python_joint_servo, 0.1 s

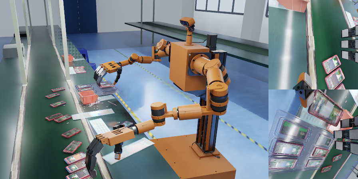R joints 117 -20 -112 -100 -63 -17 118, 540 -505 138, -5 -21 -98, -92 39 -3, 87, tips -126 -36 145, -205 -148 118, -164 -167 127, -139 -192 114. L joints -145 -27 -26 83 17 -29 102, 691 639 117, -23 12 -97, 53 85 -2, 115, tips -129 40 142, -208 171 112, -183 201 109, -152 225 99. Torso joints 468. Base. Camera 832 1686 872, -22 -91 -34, -97 23 0
right.servo_j([2.035, -0.342, -1.951, -1.741, -1.108, -0.295, 2.061])
right.gripper.move(0.087)
right.move_thumb(-0.126, -0.036, 0.145)
right.move_index(-0.205, -0.148, 0.118)
right.move_middle(-0.164, -0.167, 0.127)
right.move_ring(-0.139, -0.192, 0.114)
left.servo_j([-2.528, -0.472, -0.447, 1.441, 0.293, -0.500, 1.775])
left.gripper.move(0.115)
left.move_thumb(-0.129, 0.040, 0.142)
left.move_index(-0.208, 0.171, 0.112)
left.move_middle(-0.183, 0.201, 0.109)
left.move_ring(-0.152, 0.225, 0.099)
torso.move(0.468)
base.move(0.000, 0.000, 0.000)

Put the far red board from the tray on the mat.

right.servo_j([2.066, -0.357, -1.998, -1.811, -1.204, -0.292, 2.154])
right.gripper.move(0.086)
right.move_index(-0.206, -0.148, 0.118)
right.move_middle(-0.165, -0.167, 0.127)
right.move_ring(-0.138, -0.192, 0.114)
left.gripper.move(0.114)
left.move_thumb(-0.128, 0.041, 0.142)
left.move_index(-0.207, 0.171, 0.112)
left.move_middle(-0.183, 0.202, 0.109)
left.move_ring(-0.153, 0.225, 0.099)
base.move(0.000, 0.000, -0.001)
